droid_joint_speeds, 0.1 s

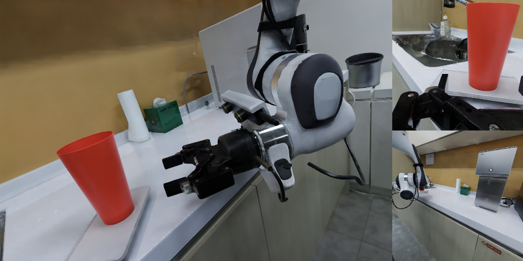R joints 4 17 11 -151 137 102 4, 475 307 79, 55 83 -1, 83 -55 2, 84. Camera 188 443 241, 74 -60 -30, -67 -70 -25

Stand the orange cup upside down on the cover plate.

[-0.02, 0.00, 0.01, -0.01, 0.02, -0.01, -0.02, 0.00]
